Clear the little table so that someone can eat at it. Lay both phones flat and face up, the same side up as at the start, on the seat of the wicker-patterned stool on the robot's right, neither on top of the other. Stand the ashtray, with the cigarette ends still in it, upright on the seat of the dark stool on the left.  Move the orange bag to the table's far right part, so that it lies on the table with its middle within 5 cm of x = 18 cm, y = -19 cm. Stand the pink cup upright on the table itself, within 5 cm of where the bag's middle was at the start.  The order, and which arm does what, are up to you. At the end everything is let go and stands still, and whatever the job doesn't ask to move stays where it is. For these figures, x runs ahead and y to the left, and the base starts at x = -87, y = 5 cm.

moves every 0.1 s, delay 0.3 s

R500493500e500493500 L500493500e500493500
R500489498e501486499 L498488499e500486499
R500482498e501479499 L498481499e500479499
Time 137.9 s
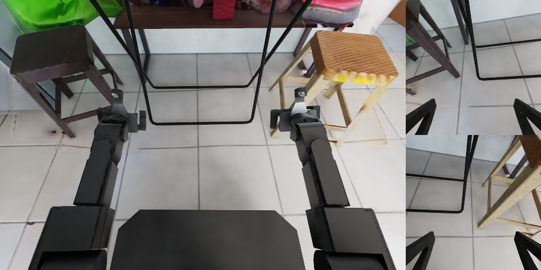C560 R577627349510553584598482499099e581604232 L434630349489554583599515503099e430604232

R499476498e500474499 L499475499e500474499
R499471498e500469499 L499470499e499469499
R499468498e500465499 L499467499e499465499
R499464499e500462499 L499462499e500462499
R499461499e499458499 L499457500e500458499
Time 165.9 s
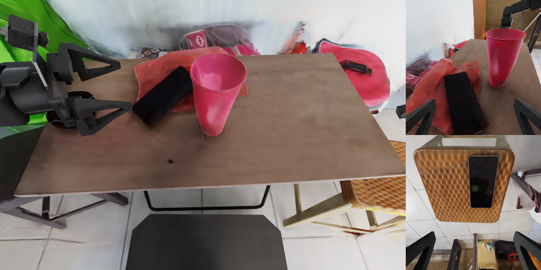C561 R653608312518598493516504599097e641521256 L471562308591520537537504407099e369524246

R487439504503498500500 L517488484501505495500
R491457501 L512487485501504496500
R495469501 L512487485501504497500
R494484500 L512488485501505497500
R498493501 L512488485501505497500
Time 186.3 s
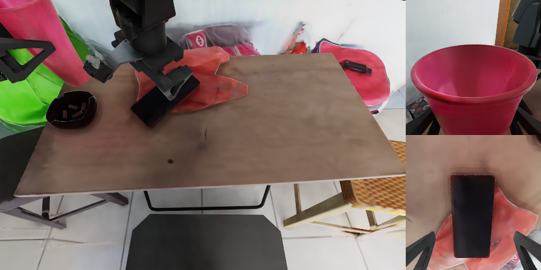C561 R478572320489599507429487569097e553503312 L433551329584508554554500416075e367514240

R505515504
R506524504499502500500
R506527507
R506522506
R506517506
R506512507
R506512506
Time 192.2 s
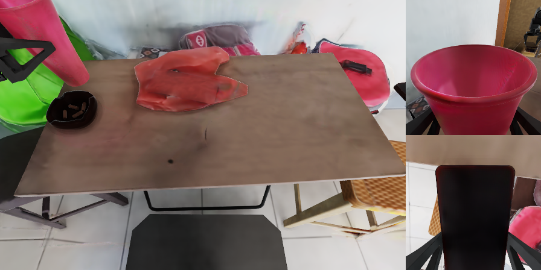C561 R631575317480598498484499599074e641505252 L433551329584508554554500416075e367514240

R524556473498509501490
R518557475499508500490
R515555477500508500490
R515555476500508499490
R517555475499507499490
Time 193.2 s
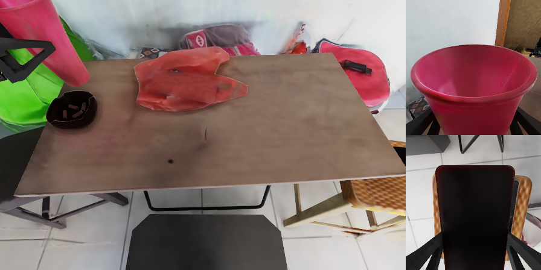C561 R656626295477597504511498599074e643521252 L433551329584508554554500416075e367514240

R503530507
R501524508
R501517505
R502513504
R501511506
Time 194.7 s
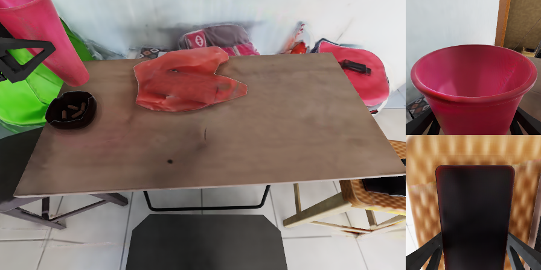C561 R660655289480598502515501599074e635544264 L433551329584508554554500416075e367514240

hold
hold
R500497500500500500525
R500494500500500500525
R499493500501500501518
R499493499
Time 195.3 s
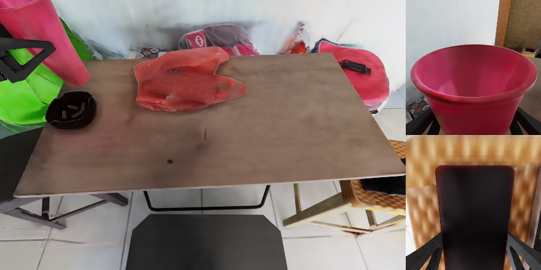C561 R659656289480598503515501599077e634544264 L433551329584508554554500416075e367514240

R501487499
R501481501
R498462506
R495447508
R489436517
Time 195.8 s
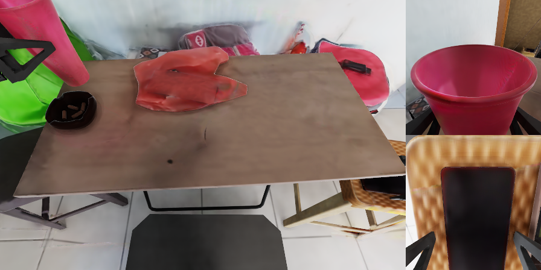C561 R659654289479598503515500599097e636541262 L433551329584508554554500416075e367514240

R484437519
R479438524502498502500
R480437525502498502500
R483436524503498501500
R485436522503498500500
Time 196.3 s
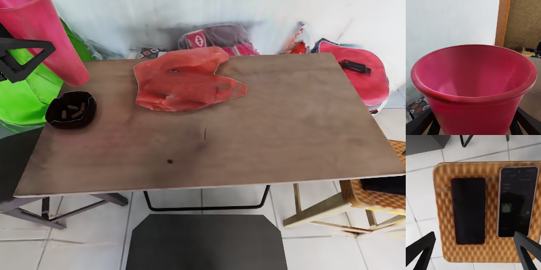C561 R657628294480598501517502598097e643523252 L433551329584508554554500416075e367514240

R486436521503498500500
R486436522503499500500
R482438523
R476440524503499501500
R464450524502498500500
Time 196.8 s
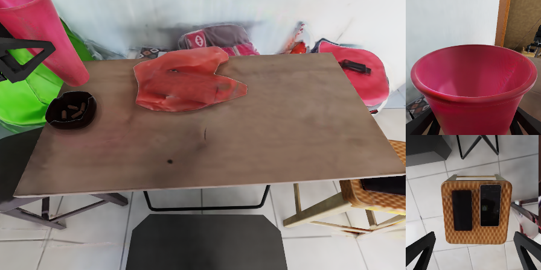C561 R650597304480598501516502599097e644512246 L433551329584508554554500416075e367514240

R453458526503498499500
R452477518500499496500
R447493507498500497500
R438504501496496497500
R432503502497495498500
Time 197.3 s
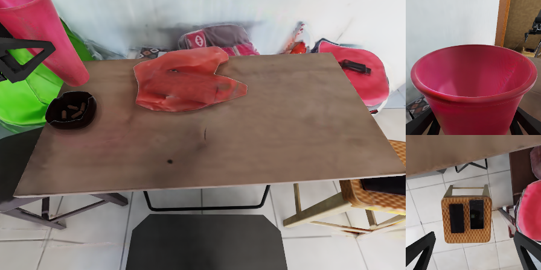C561 R632571316477597507519498598097e643505247 L433551329584508554554500416075e367514240

R431502503498495498500e492501522
R431501502499495498500e492506523
R429505502499496501500
R428502502498495500500
R428501503499495499500
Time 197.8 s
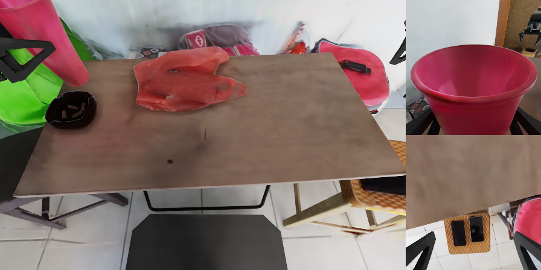C561 R603570322481598506523498597097e638498256 L433551329584508554554500416075e367514240

R430502502499495499500e476502539
R431503501498496499500e474505539
R431503503499497500500
R431501503500496500500
R432500502499496500500
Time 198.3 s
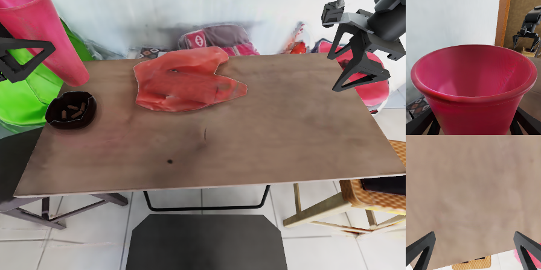C561 R570571327482598506524499597097e629498273 L433551329584508554554500416075e367514240

R433502502499497499500
R433502505e454509537
R434502505e452511535
R434502508499500501500
R438501511
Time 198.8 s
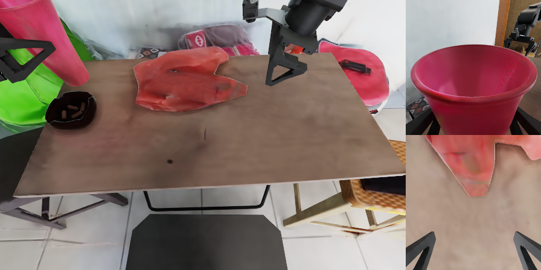C561 R537571332482598506523499597097e609498293 L433551329584508554554500416075e367514240

R438500511500500499500
R453512508
R465521507
R485526505
R497525504
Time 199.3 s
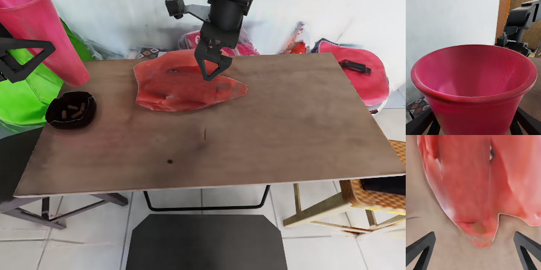C561 R505572335482598504522500597097e585502307 L433551329584508554554500416075e367514240

R501515502
R502509500e500508501
R501504500e500505501
R499503499
R500500500
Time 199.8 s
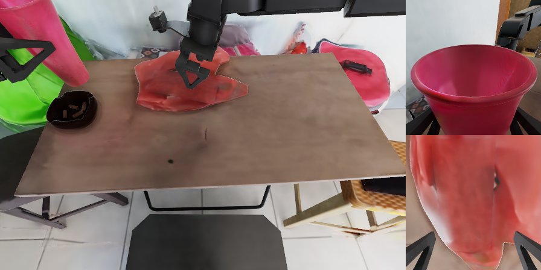C561 R498580337482598504523500597097e577507310 L433551329584508554554500416075e367514240

hold
hold
R500503500501500500460
R500506500501500500460
R500507498499500500461
R500509497499500499482
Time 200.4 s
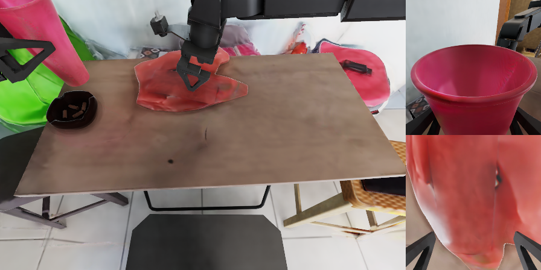C561 R498581337483598504523500597090e577509311 L433551329584508554554500416075e367514240

R500509498
R500509499
R502510499
R502511499
R502511498
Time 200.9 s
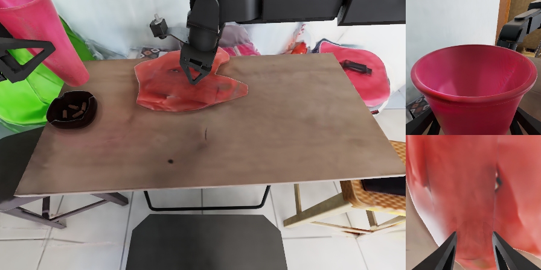C561 R498583337482598505523499597044e576510311 L433551329584508554554500416075e367514240

R502511498
R502511498
R502511499
R502513498
R500500500500500500500
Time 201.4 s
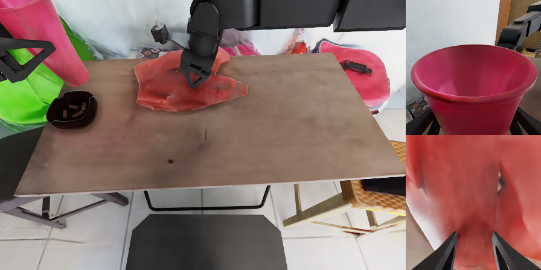C561 R497586338481598505523499597044e576512311 L433551329584508554554500416075e367514240

R500500500
R500500500
R501499500
R501498500
R501497500
R501497499
R501497499
R501498498
R514499498
R527499497
R539500498
R545501499
R544502497
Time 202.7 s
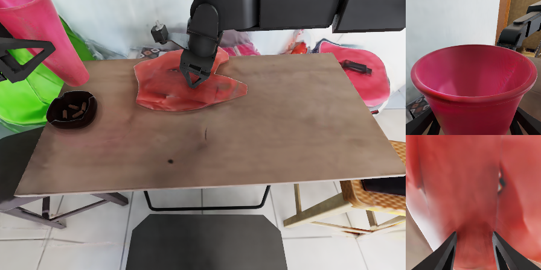C561 R498586338481598505523499597044e577512311 L433551329584508554554500416075e367514240

R543503495e537503486
R544503495e537504485
R542502495
R540504494
R540505493
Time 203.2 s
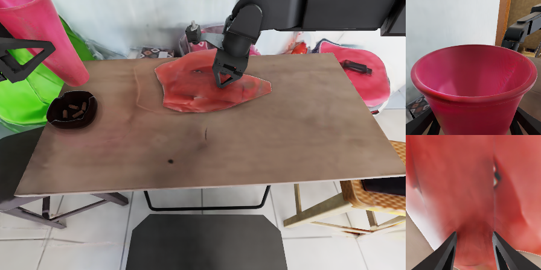C561 R517586338481598507523498597044e593511306 L433551329584508554554500416075e367514240

R541505494
R542505494
R543506494e530505479
R543507494e529506479
R542508493
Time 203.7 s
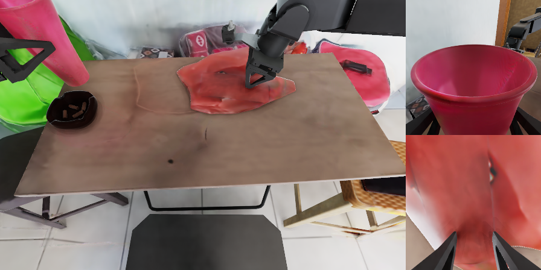C561 R534586337480598507523498597044e607511298 L433551329584508554554500416075e367514240

R543508494
R544509494
R546509496499503499500
R548510496499503498500
R549509496498503497500
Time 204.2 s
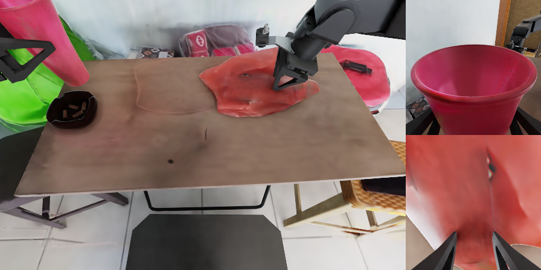C561 R551586336479598507521498598044e618512289 L433551329584508554554500416075e367514240

R545509496498503497500
R542508497498503498500e516505481
R531507496498503497500e512505487
R519507497498505499500
R510495495498502499500
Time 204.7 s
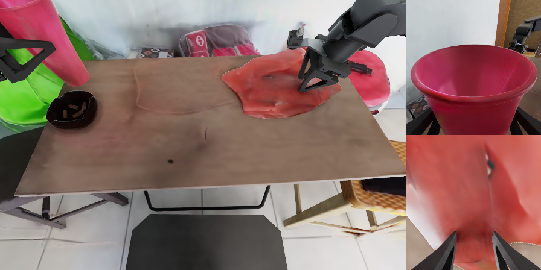C561 R567587335479597507520497598044e626512281 L433551329584508554554500416075e367514240

R508482495
R507467498
R505457500
R502472499
R502492497
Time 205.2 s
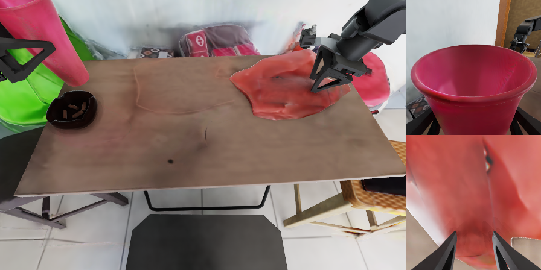C561 R573584334481598505524500597044e629512278 L433551329584508554554500416075e367514240

R502502496
R502503495
R500500500
hold
hold
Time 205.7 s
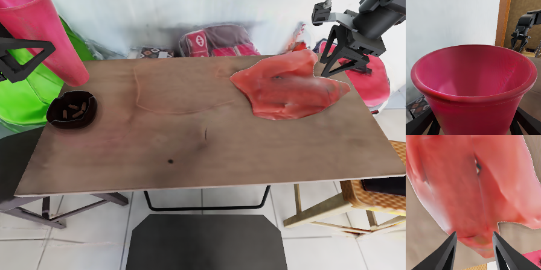C561 R573575336481598507524498597044e630507276 L433551329584508554554500416075e367514240

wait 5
R510499498501503501500 L509499502
R519498497501506502500 L517499504
R537496493501511503500 L536499504
R550494491501514503500 L556499503500504499500
R559492489501516504500 L577497499500507498500
R562491491502518505500 L582497497500508497500
R564490492503519505500 L580497495499508497500
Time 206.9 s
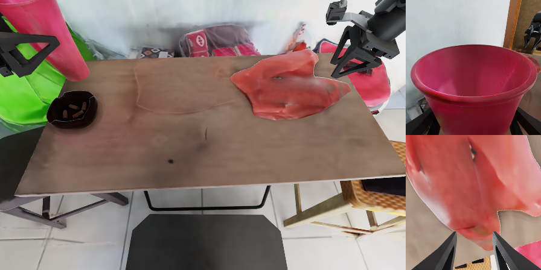C561 R582575334479597509532498595044e633507270 L434551335579510561561502421075e368515243

R564488492504519504500 L578498495499507497500
R558487494504517504500e514505462 L577498494499507497500e518523542
R553487494504516504500e511505467 L578498494499507498500e521526543
R540494495503512503500 L576495495500507497500
R531497494502509501500 L574492494501507497500
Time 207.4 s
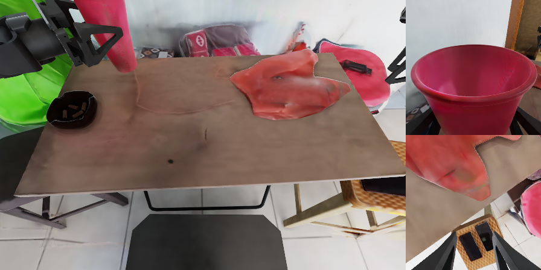C561 R610572328475595517557500582044e642508251 L462552342578510562562502422075e374520260

R516498496501505500500 L564495493501506497500
R508498497 L556498490501507497500
R504498498 L538508488501506498500
R504498498 L524519487500505499500
R504498498 L512527491498503500500e507520503
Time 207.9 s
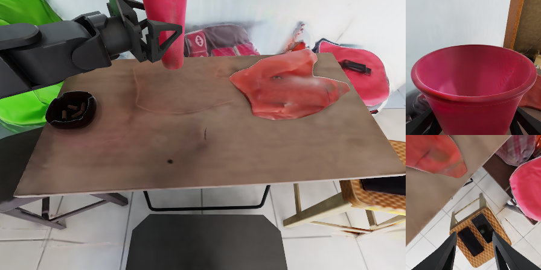C561 R624569327475594524568499573044e645510242 L488553346578509562562501422075e385530278

R504498498 L510528493e506520502
R503499499 L508522498
R502500499 L503515505
L502513506
L503515504
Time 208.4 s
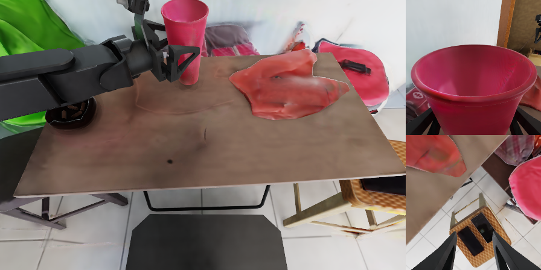C561 R624569327475594525569499573044e645510242 L495562342581508558558500418075e389537282

L505511502
L504508502
L504506502
L504506502
L504506502
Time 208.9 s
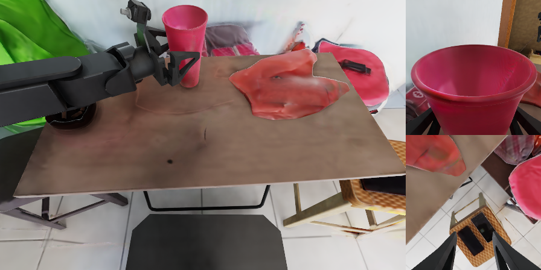C561 R625569327475594525569499572044e645510242 L495565343581507558558501419075e390540282

L504506501
L503504501
L501502501
hold
hold
hold
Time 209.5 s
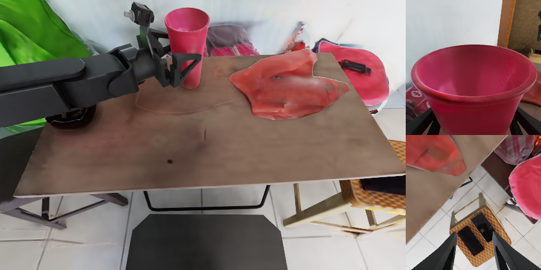C561 R625569327475594525569499572044e645510242 L496567343581507558558500419075e390540283

L500499500500500500526
L500498500500499500526
L500497500500499500517
L501496498
L493496490
L484496484
